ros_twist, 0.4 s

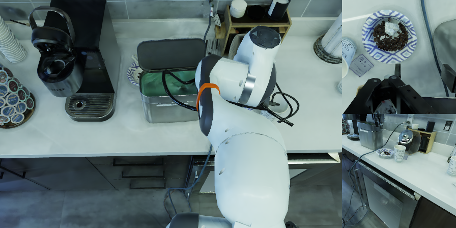R 624 -110 215, 17 0 -99, 14 99 2, 62. Camera 142 81 992, 45 2 -89, 4 -100 0

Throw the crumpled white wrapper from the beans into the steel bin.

twist: {linear: {x: -0.031, y: -0.050, z: -0.113}, angular: {x: -0.01, y: 0.09, z: -0.13}}
gripper: {position: 0.062}
